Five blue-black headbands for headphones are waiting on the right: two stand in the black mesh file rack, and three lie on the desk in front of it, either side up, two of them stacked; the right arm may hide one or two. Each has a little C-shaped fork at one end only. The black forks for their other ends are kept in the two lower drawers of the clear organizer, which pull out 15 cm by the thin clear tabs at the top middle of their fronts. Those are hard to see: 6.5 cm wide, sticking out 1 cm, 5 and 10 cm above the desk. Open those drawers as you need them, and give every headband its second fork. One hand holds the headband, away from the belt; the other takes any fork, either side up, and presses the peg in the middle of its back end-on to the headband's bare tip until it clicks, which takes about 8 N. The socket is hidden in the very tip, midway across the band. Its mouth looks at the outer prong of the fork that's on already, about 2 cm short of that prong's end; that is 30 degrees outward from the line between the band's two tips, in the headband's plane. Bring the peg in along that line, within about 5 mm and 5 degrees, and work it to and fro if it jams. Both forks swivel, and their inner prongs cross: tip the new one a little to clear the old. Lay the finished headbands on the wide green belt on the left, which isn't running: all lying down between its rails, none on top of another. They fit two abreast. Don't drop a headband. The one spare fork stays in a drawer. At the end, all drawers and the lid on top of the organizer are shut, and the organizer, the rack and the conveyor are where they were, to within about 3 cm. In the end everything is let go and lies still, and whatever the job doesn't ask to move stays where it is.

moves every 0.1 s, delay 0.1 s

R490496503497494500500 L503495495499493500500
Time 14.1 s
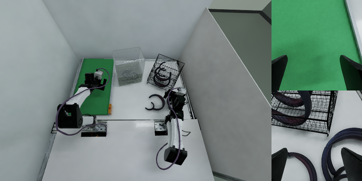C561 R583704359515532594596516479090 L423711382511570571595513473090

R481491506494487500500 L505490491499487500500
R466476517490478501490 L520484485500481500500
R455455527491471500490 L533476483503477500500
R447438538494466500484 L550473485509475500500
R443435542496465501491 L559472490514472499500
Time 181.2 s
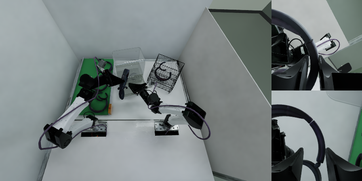C561 R495661356439477575502595531036 L483631346593481532501415447015

R470506542514487458500 L460489563508472521490
R468495548516485458500 L455501569507470524490
R477491548518484459500 L451525572501471528490
R485489548519484461500 L449542573497472529490
R492493549519484461494 L448554567494476530490
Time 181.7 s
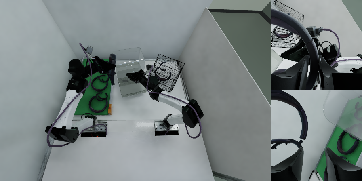C561 R488653377426491566536578551036 L466626371578498563541426447014

R497497550518483461494 L447559560493479530490
R505499550519483462494 L446562552492483530490
R511500550520482464500 L446563547491486530490
R518504548520481465500 L445565541490490530490
R523507547520481467500 L445566537489492529490
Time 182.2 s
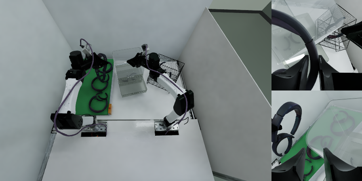C561 R491645401417506555552543574029 L447649392555531577575441470014

R529507547522482470500 L445568532488495529490
R534507547523483473500 L446569528487497528490
R528515542519486479495 L446570525486501528490
R520524537516489484495 L445570522486503528490
R506529519507492490500 L445571520485505528490
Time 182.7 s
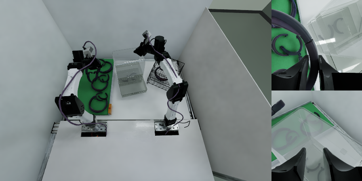C561 R503644423414516548549505587025 L427676405536561571592464484014

R496526506501495495500 L445571519484507528490
R495513499499497498500 L447570521485509527490
R496506496 L448569524485510526490
R498505497 L454564532489510524490
R498504498 L459557540493510521490
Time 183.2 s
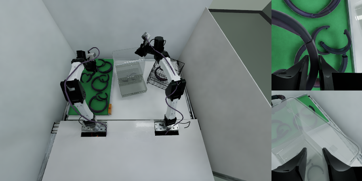C561 R503650425413519546547502588024 L410704415519582554598491480014

R498503498 L471551533497508515490
R498502498 L480547522498505509490
R498502498 L489539509500503504490
R498502498 L494532506501501501490
R498502498 L497526501
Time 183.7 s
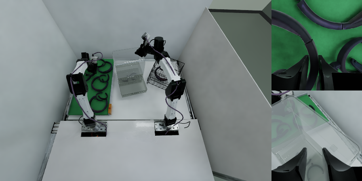C561 R503650425413519546547502588024 L403721423512587549597502474014

R498502498 L498522498499500499490
R499502499 L498517497
R499502499 L498513498
R499502499 L498512498
R499502500 L498512497
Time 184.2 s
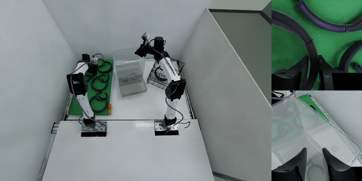C561 R503650424413519545546502589024 L403724423511586549597502474014

L498513497
L498513497
L498512497
L498508497
L499503499
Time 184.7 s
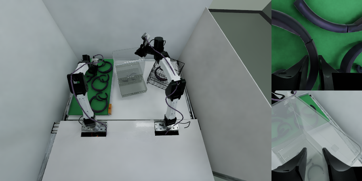C561 R503651424413519545546502589024 L403727422511587548597501474014

hold
L502498501
L502498500
L502499500
L502499500
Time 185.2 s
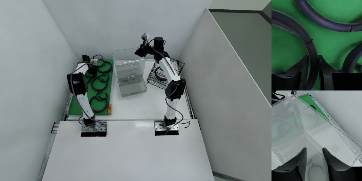C561 R503651424413519545546502589024 L403727422512587548597501474014

L501499500
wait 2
L501499500500500500521
L500499500500500500521
L500499500500500500519
hold
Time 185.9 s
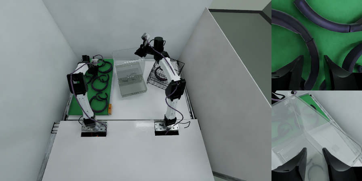C561 R503651424413519545546502589024 L403727422512587548597501474034

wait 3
L501487494498499499500
L502476488497499499500
L504461483495495498500
L506445482496492497500
L513435473495484496500
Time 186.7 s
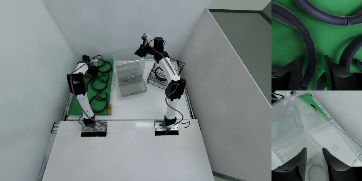C561 R503651424413519545546502589024 L404725418513589543597498475034

L521435461492477494500
L534439444489469494506
L545443433486464494506
L553450425487462496509
L553454422488461498505
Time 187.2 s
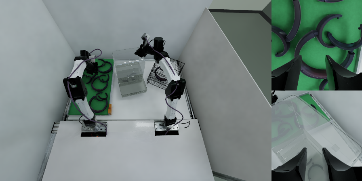C561 R503651424413520545546502589024 L415701403508591540599490504041

L547461423493459502510
L543464427497459506507
L545469434506460510512
L546471441514462513508
L556484454522469515515
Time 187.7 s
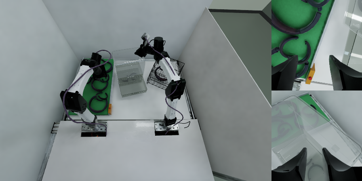C561 R503651424413519545546502589024 L440686378492590542593492537057

L562493467529474516510
L569504479533481516514
L572508487536486515508
R500503500502500501500 L570518490536490515511
R500505501504500501500 L568526491536494515506
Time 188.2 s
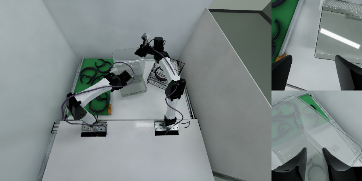C561 R503651424413519545546502589024 L475689363477572565591493540076

R501519501500500500500 L568532489537498513509
R501531500497500499500 L570533487538503510506
R503540497491501497500 L562536489534508510508
R505548495485502495500 L554540492531511511500
R509579487472503491500 L532523511524509507500
